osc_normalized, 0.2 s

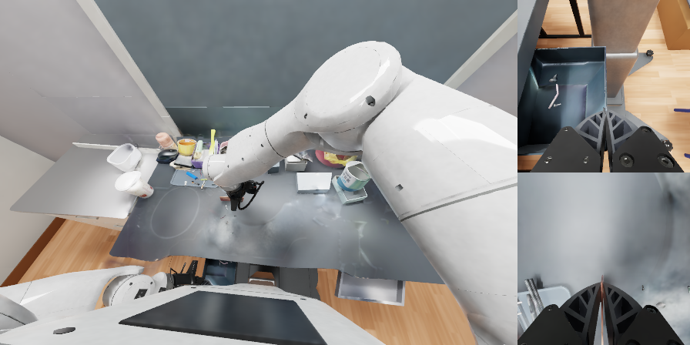R 319 114 48, 3 -2 -100, -100 0 -3, 1. L 5 195 -39, -1 -49 -87, -100 0 0, 2. Camera 91 -18 630, 53 8 -84, 7 -100 -5

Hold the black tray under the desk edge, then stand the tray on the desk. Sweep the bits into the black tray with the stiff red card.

[-0.004, 0.003, -0.016, 0.003, 0.004, -0.001, 0.71, -0.002, -0.032, -0.003, 0.004, -0.001, -0.001, 1.00]
